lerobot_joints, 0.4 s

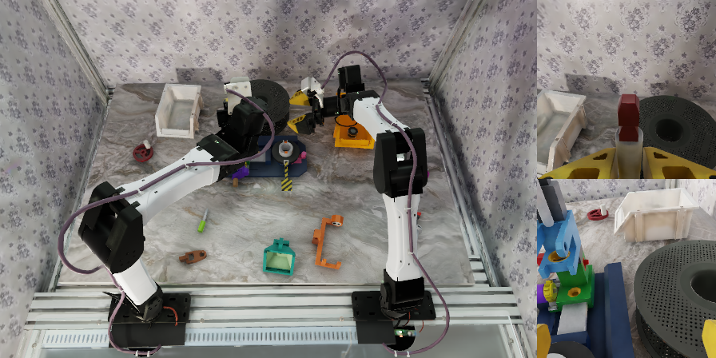R joints 9 136 111 -25 -69 -46, 513 -69 149, 9 95 -29, 99 -11 -5, 80. L joints -43 98 78 -3 -49 -17, 440 78 281, 95 16 -26, 16 -99 -2, 11. Camera -161 -6 947, 49 1 -87, -1 -100 -1
{"right_j1.pos": 8.7, "right_j2.pos": 135.6, "right_j3.pos": 110.6, "right_j4.pos": -25.1, "right_j5.pos": -68.7, "right_j6.pos": -45.9, "right_grip.pos": 86, "left_j1.pos": -43.4, "left_j2.pos": 98.3, "left_j3.pos": 78.5, "left_j4.pos": -3.5, "left_j5.pos": -48.6, "left_j6.pos": -16.7, "left_grip.pos": 11}

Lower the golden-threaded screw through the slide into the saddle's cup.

{"right_j1.pos": 8.7, "right_j2.pos": 135.6, "right_j3.pos": 110.6, "right_j4.pos": -25.1, "right_j5.pos": -68.7, "right_j6.pos": -45.9, "right_grip.pos": 86, "left_j1.pos": -43.4, "left_j2.pos": 98.6, "left_j3.pos": 75.1, "left_j4.pos": 0.4, "left_j5.pos": -48.2, "left_j6.pos": -16.7, "left_grip.pos": 0}
